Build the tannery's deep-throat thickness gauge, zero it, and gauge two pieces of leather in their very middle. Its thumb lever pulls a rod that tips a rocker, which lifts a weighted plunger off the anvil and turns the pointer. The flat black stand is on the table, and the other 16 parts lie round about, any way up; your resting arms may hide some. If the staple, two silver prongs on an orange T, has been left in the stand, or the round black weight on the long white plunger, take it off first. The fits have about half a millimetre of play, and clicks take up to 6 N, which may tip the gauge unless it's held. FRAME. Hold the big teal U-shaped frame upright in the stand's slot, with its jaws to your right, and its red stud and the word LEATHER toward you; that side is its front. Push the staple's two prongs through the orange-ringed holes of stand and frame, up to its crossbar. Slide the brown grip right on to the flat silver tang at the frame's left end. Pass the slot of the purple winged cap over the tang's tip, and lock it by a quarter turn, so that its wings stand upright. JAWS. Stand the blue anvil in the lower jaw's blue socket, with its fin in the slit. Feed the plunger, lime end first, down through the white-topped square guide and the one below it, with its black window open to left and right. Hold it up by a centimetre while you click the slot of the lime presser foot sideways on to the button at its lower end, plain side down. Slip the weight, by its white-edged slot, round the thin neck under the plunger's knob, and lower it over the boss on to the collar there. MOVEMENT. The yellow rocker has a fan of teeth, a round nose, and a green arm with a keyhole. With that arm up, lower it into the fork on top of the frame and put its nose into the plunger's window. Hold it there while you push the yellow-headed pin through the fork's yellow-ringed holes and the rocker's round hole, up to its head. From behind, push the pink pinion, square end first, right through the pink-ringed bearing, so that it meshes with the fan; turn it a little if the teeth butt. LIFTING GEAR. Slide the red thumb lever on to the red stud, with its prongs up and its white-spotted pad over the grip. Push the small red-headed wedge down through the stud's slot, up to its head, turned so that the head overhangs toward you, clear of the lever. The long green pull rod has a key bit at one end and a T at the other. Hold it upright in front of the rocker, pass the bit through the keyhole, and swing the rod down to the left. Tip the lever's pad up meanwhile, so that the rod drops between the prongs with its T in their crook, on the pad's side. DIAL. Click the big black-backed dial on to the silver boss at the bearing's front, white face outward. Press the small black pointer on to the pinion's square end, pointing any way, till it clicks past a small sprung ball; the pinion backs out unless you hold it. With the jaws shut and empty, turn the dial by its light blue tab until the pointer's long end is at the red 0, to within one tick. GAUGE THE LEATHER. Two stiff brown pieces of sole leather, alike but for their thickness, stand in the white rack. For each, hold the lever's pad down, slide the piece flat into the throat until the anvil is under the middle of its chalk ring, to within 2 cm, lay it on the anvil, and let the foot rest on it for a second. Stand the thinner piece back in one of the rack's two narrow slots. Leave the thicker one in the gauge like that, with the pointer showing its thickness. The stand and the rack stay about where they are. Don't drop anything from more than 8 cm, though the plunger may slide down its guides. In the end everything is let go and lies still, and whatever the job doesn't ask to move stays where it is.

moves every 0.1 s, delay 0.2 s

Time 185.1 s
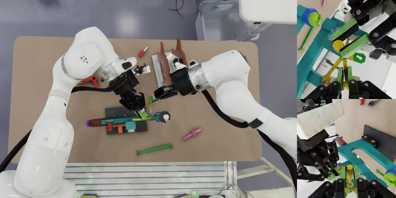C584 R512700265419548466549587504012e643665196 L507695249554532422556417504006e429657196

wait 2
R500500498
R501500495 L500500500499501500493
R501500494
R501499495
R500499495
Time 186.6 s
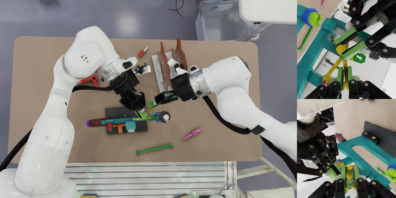C584 R513700261419548466549587504012e647664193 L507695250553532421556417505006e429658197

hold
R500500496
R500500494
R500500492
R501500491
R501500491
R500500491
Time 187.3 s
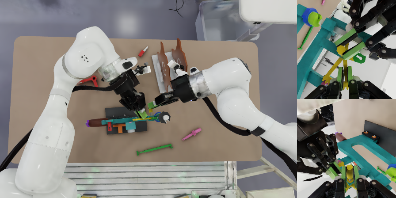C584 R513700259419548466549587504012e647663193 L507695249553531421556417505006e429658197

R500500494
R500499498
hold
hold
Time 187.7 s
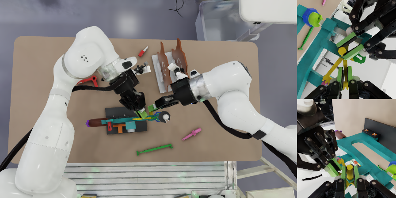C584 R513700257419548466549587504012e649663192 L507695250553532421556417505006e429658197

R500500499500499500514 L500500500500500500514
R500500499500499500511 L500500500500500500511
R500499499500500500511 L500500500500500500511
R500500502
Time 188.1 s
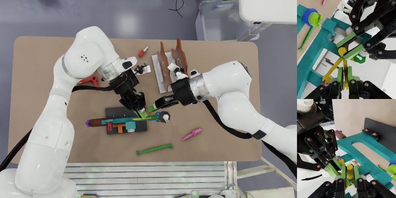C584 R513700256419548465549587504020e649663192 L507695250553532422556417505014e429658197

hold
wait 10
R507496503 L496497506
R513492506 L491495513
R523490509500502498500 L485495519502498498500
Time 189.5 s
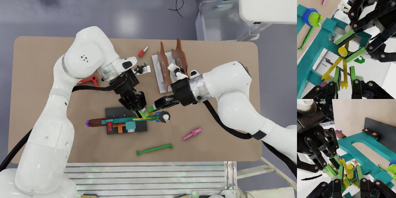C584 R513700257419548466549587504023e650663191 L507695250553532422556417505017e428659198

R527492511499504497500 L483497520503497496500
R530500512498508494505 L482501515506495494500
R531506512498511493505 L481504513509494492500
R520507507499508495500 L486505506506495494500
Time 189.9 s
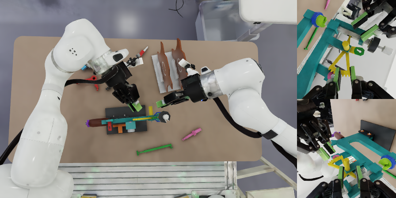C584 R524697262419550471553585499025e653661187 L500694258558533425551414502017e425659200

R519509507499508495500 L484507505507495494500
R523512511498511493500 L483513509511495493500
R522510510499509494500 L482511506508495495500
R523511501498508494500 L479508505509495495500e488478487
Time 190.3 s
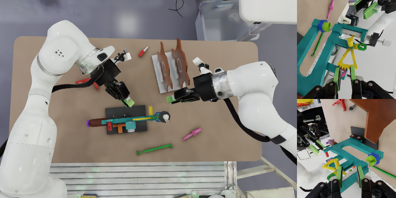C584 R534702267420557482560579489028e656657181 L492697262567536435542410494017e422651196

R523515501497511494500 L479513509513494493500e487478487
R518513501499508495500 L482510506509495495500
R518512494500507495500 L480508504508496496500
R519515492498510493500 L481512510514496496500
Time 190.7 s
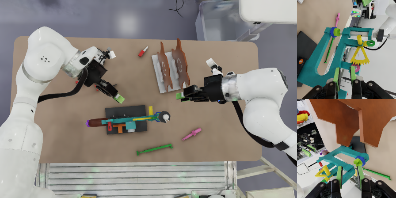C584 R544707268423563491564574479028e659652174 L483701265575538446535408485017e418643191

R517514492499508494500 L482510507510496497500
R516512487499508495500 L480508503508497497500
R517516486498510494500 L482511508512498498500
R518518485499509494500 L482512508511497498500
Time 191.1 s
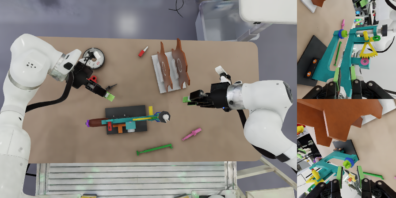C584 R550712265427569498566569469028e660647165 L476704268579542455532409472017e415638187

R517515482499510494500 L479509506511497498500
R517516482498512493500 L479510508513497499500
R516517482499510493500 L480510507511497500500
R515515480499509494500 L480510505511499500500
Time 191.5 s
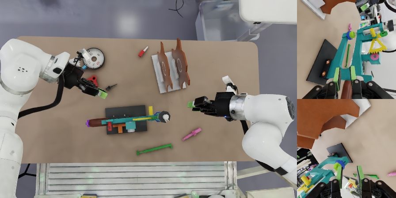C584 R557719259433574506566563459028e660642157 L469708272581546465531414459017e414636185

R516516480498511494500 L479512509514499500500
R514516481498510493500 L481511508511499500500e490494494
R513516480498510493500 L480509506511499501500e489493493
R515516480498511493500 L478511509513500502500
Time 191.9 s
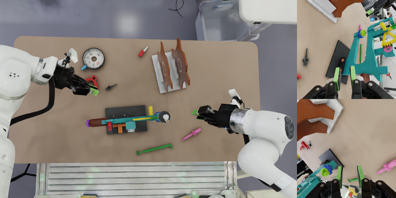C584 R564726251442580513565555448028e657635146 L460713276582551476532423445017e411633182

R515515480499509493500 L481510507511499502500
R514516478499510493500 L481512506511500502500
R515516479498512493500 L477512509514501503500
R513515483499509494500 L481510506511500503500
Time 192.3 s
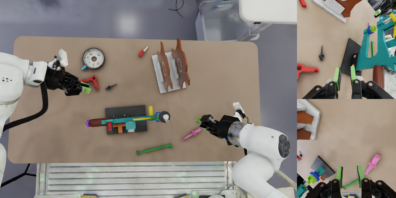C584 R570733241453586519560547436028e651629136 L451717279581557486534436431017e408631180

R510512484499507495500 L480512506511501504500
R512512485498509495500 L477515509515502505500
R512512485498508494500 L471519511517503506500
R508510488499505496500 L472519509516504507500
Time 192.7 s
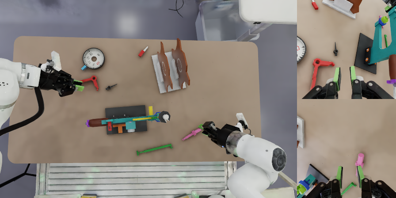C584 R575739234463590522555541427028e645625130 L441723284577564497535454419017e407630178

R504503496500503498500 L475520509515504508500
R502501499 L479520509514504508500
L487514504509502505500
L492514503507502504500e496499499
